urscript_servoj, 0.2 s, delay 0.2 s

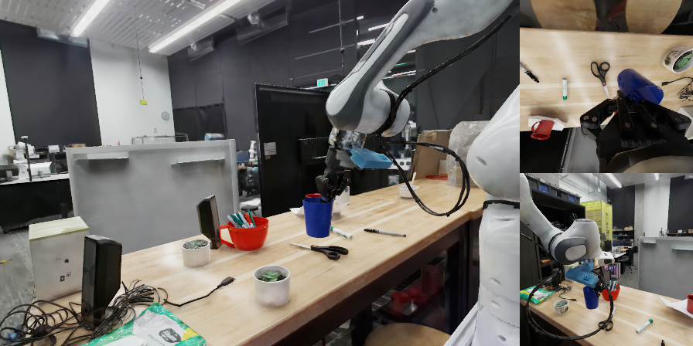R joints -1 -29 -13 -165 8 153 -19, 402 -69 159, 31 10 -95, 0 99 10, 5. Camera -51 525 331, 78 -62 -10, -63 -77 -5
servoj([-0.0133, -0.5123, -0.2331, -2.8720, 0.1326, 2.6731, -0.3394])
rq_move(240)

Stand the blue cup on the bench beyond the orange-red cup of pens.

servoj([-0.0170, -0.5281, -0.2243, -2.8524, 0.1267, 2.6393, -0.3277])
rq_move(254)
